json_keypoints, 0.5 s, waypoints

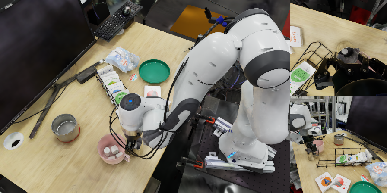R 431 178 59, 0 -1 -100, -11 99 -1, 80. Camera 234 560 1030, 21 -54 -82, -93 -36 1
{"arm": {"points": [430.5, 179.0, 178.6, 436.3, 128.4, 58.9, 425.7, 228.1, 58.3]}}

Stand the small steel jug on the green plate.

{"arm": {"points": [430.8, 179.2, 176.5, 438.1, 130.5, 56.7, 427.7, 227.6, 56.4]}}
